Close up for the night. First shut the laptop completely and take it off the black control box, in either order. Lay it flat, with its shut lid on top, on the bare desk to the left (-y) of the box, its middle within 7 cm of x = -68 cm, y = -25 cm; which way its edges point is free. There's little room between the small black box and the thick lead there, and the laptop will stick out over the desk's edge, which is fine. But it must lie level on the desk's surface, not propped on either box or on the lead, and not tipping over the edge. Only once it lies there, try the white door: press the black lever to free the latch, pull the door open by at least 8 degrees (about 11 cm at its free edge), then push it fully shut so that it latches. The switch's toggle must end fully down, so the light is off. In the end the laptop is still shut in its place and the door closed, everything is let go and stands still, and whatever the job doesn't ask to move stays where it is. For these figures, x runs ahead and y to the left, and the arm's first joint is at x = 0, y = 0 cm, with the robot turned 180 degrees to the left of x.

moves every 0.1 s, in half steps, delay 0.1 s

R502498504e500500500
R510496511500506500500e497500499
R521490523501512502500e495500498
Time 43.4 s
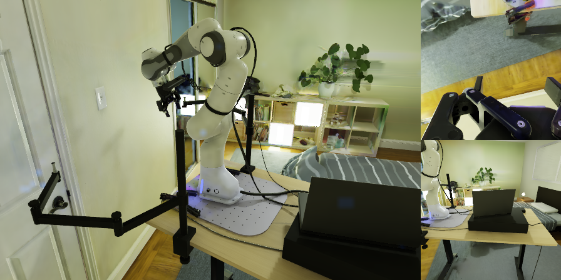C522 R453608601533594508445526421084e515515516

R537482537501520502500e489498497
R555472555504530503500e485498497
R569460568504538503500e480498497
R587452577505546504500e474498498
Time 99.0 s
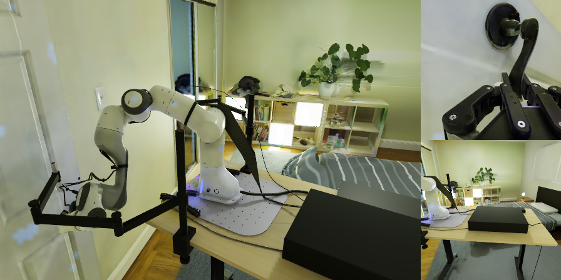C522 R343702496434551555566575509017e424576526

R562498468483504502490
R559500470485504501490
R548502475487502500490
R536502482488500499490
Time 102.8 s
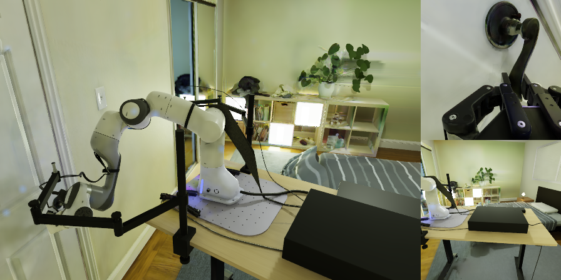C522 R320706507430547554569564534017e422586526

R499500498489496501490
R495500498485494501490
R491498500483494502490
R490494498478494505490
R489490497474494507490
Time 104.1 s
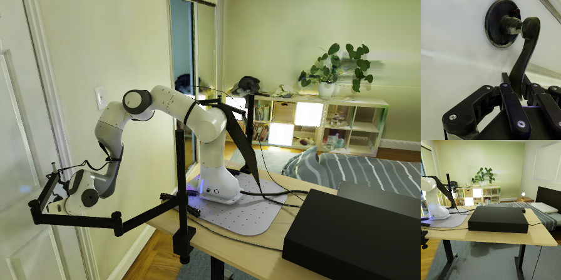C522 R319702505425556535564576513017e424578538

R498470496454502515529
R499468498452504516529
R516460501454504515529
R542456503458504510521
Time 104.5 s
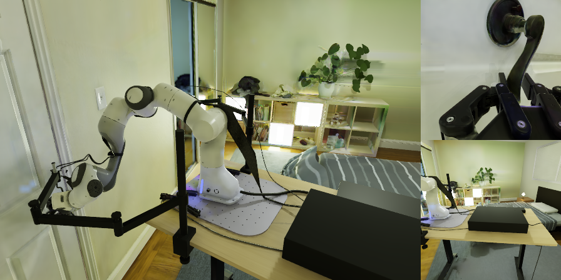C522 R316698504421557523558581497034e426575545

R589442503470504507512
R628424504479504504500
R639418503488502502500
R635414509493502504500
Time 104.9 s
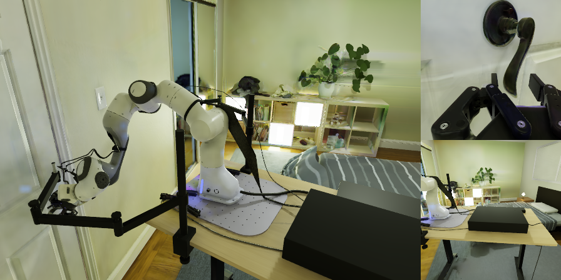C522 R325693503421559516558580486046e429570551

R605430516498504505500
R575450520501506506500e538422499
R553466520501506506500e528446497
R540476517501506506500
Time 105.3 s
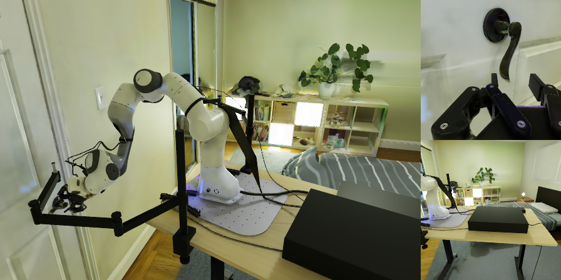C522 R334686502421559514558580486046e433560552

R534482518501508506500
R532486519500508504500
R531488513
R530494507
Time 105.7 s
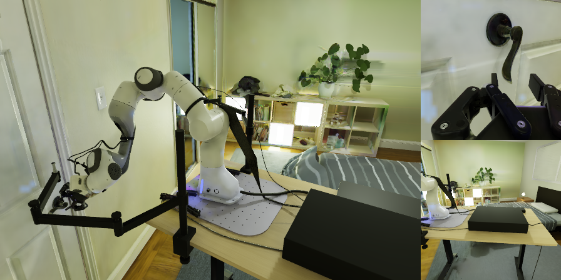C522 R335684505420557517555582485046e435558552

R525498501
R516502496
R506504495
R499504494
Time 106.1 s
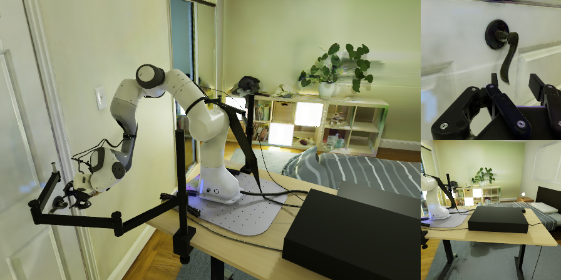C522 R338683505420557517555582485046e436555552

R495504496
R495504496
R496504497
R496506497
R497506499
R497506499
R497506499
R496506497
R496506497
R496506497
R495504498
